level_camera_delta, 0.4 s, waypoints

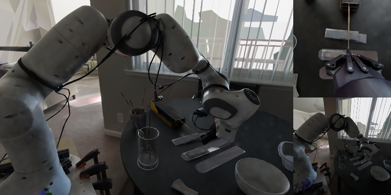R 286 521 671, -21 88 42, 89 0 45, 2. Camera 562, 0 39 92, 100 -1 0

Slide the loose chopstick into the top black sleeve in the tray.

R487498523500500500498
